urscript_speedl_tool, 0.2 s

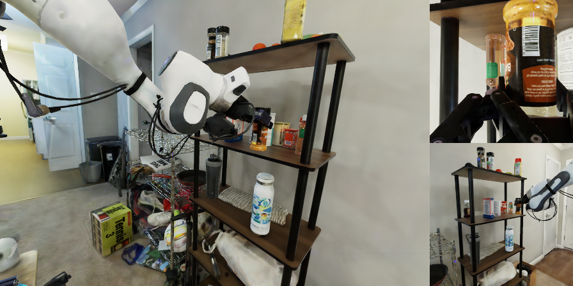R 162 56 570, 78 40 47, -51 -1 86, 53. Camera 167, 1 22 98, 100 -4 0

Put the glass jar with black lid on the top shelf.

speedl(in_tool([-0.140, 0.038, -0.161, -0.04, -0.04, -0.02]), a=5)
rq_move(220)
